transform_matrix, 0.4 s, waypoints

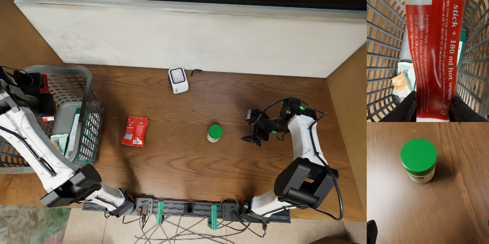R 335 -235 165, 16 62 -76, 97 -24 0, 97. L 291 496 356, 40 27 -87, 29 -94 -16, 27. Camera 26 36 908, 40 0 -92, 6 -100 2
right matrix: 0.184 0.970 0.157 0.335 0.742 -0.242 0.625 -0.235 0.644 0.002 -0.765 0.165; gripper: 0.097
left matrix: 0.867 0.291 0.404 0.291 0.189 -0.943 0.274 0.496 0.460 -0.161 -0.873 0.356; gripper: 0.027

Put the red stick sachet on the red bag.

right matrix: 0.195 0.969 0.150 0.336 0.747 -0.245 0.618 -0.235 0.636 -0.009 -0.771 0.164
left matrix: 0.838 0.283 0.466 0.300 0.177 -0.950 0.258 0.421 0.516 -0.134 -0.846 0.385; gripper: 0.022
